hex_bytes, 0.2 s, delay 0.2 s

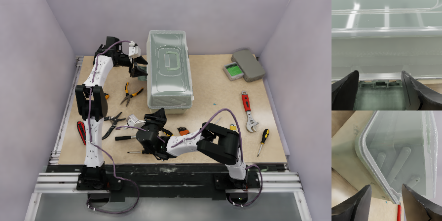R -29 825 443, -4 13 99, 38 -91 14, 44. L -100 796 688, 96 28 7, 5 10 -99, 64. Camera 972, 0 88 48, 100 0 0

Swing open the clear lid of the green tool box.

87781A7F68008008009917EB7FF8088067F17FD75D
